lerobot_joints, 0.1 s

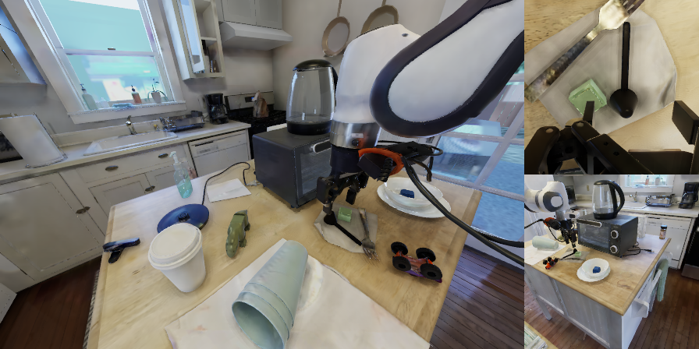R joints 5 16 2 -132 -2 148 23, 528 62 68, 1 -1 -100, 24 97 0, 75. Camera 381 411 351, 71 -53 -47, -63 -77 -7
{"j1.pos": 4.6, "j2.pos": 16.2, "j3.pos": 2.0, "j4.pos": -131.6, "j5.pos": -2.2, "j6.pos": 148.1, "j7.pos": 22.8, "grip.pos": 85}

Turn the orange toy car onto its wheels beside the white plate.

{"j1.pos": 4.5, "j2.pos": 14.9, "j3.pos": 2.3, "j4.pos": -132.6, "j5.pos": -1.5, "j6.pos": 147.0, "j7.pos": 22.5, "grip.pos": 85}
